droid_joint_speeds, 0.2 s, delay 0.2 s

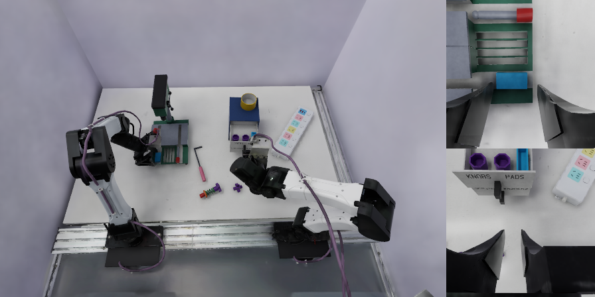R joints 61 67 40 -27 51 46, 229 -132 145, 86 -5 -50, -5 -100 1, 24. L joints 9 112 71 -60 43 104, 321 265 41, -2 -70 -72, -100 1 3, 66. Camera -184 -2 954, 51 -2 -86, -3 -100 1

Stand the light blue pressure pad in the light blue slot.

[0.00, 0.00, 0.00, 0.00, 0.00, 0.00, 0.73, -0.01, -0.02, 0.00, 0.01, -0.02, -0.02, 0.25]
